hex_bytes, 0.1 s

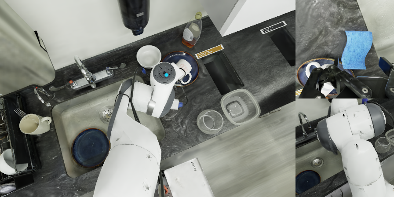R 60 797 288, 4 98 21, -99 1 12, 86. Camera 884, 0 96 28, 100 0 0

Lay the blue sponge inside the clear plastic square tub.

80180A8AA7FC802809037
